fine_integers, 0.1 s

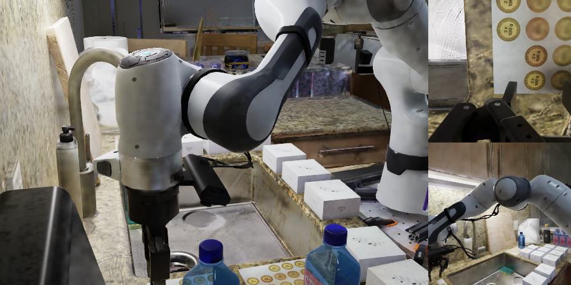R 709 185 33, 0 0 -100, 18 98 0, 40. Camera 875 772 459, -39 -87 -32, -91 41 0
70858,18472,3295,-2797,-31287,-18,3971

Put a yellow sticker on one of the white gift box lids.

70708,18559,3260,-2821,-31265,-77,4019
